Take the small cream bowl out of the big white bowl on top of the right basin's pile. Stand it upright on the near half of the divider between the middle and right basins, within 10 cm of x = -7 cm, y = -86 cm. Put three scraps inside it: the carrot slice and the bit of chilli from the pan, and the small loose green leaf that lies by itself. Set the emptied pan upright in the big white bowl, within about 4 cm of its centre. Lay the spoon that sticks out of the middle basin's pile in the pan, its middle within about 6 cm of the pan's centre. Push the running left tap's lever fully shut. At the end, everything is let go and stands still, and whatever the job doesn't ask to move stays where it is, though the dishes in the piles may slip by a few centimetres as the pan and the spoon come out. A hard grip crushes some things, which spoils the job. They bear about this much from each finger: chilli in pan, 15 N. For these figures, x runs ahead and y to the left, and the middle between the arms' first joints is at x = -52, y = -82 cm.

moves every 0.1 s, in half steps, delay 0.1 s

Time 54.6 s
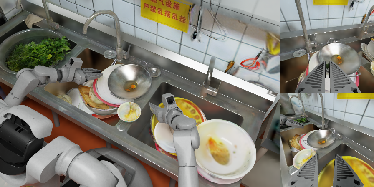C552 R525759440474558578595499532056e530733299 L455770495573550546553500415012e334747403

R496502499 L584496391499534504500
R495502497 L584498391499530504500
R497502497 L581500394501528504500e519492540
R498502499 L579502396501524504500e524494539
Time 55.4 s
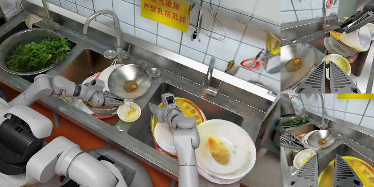C552 R525759440474558577595500533056e530733299 L485776453581556515518499402012e340745415

L531550486
L520550498
L512546498e491496498
L506524505e492492502
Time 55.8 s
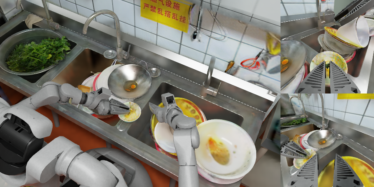C552 R525759440474558577595500533056e530733299 L492787446581557512515500401012e343746416

L502506506
L502496501
L504496501
L504496501
L504496501
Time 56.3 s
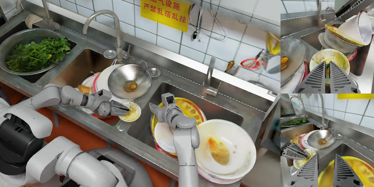C552 R525759440474558577595500533056e530733299 L492789447581557513515500401012e342745416

L502496501
hold
hold
L500498500500500500514
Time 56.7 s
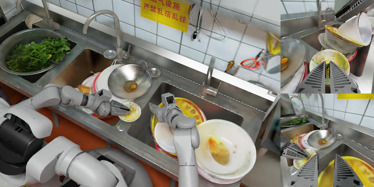C552 R525759440474558577595500533056e530733299 L492789447581557513515501401012e342745416

L500500500500500500511
L500500500500500500506
hold
hold
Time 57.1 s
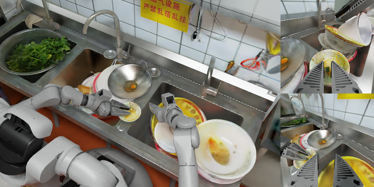C552 R525759440474558577595500533056e530733299 L492789447581557513515500401022e342745416

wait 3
L501476502
L501454504
L504440522502508506500
L505438536503514511500
